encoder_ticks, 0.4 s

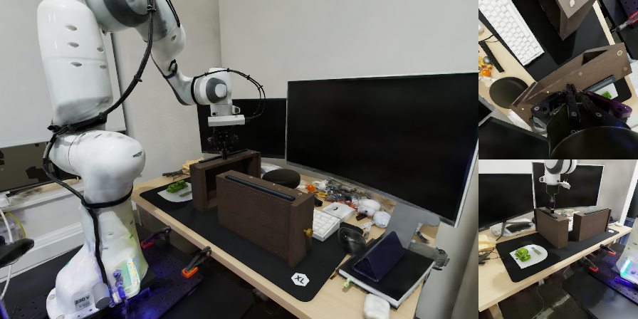R joints 13 1 0 -131 -2 132 -38, 509 113 207, 1 0 -100, -78 63 -1, 6. Camera -164 -589 488, 70 65 -29, 67 -74 -3
2192,2054,2049,563,2031,3550,1613,6

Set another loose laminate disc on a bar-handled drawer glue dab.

2170,2088,2044,653,2035,3492,1618,0
